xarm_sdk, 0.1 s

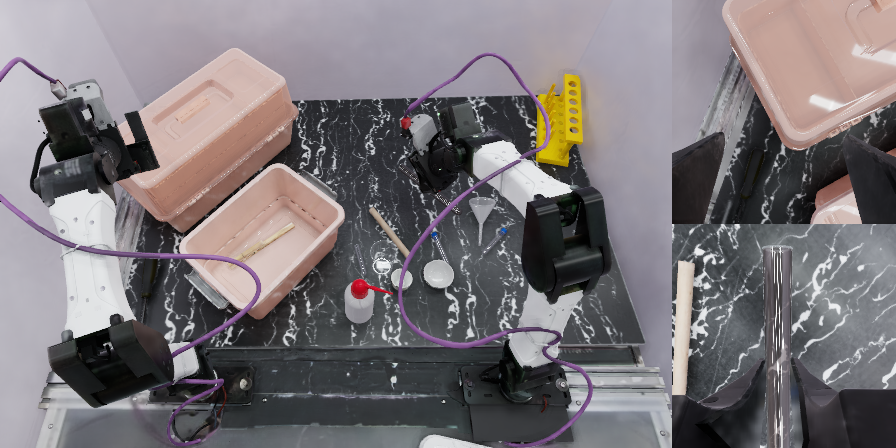R 417 -160 100, 42 38 -83, 68 -73 1, 18. L 335 428 297, 76 28 -59, 35 -94 0, 91. Camera -176 11 941, 50 3 -86, 1 -100 -3
right.set_servo_cartesian([417.4, -159.5, 99.8, 179.5, -34.4, 43.4])
right.set_gripper_position(167)
left.set_servo_cartesian([335.1, 428.1, 296.6, -179.8, -54.0, 20.1])
left.set_gripper_position(850)

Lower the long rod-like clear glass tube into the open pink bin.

right.set_servo_cartesian([416.4, -149.5, 110.6, 179.1, -34.7, 45.5])
right.set_gripper_position(107)
left.set_servo_cartesian([335.1, 427.9, 296.7, -179.8, -54.1, 20.1])
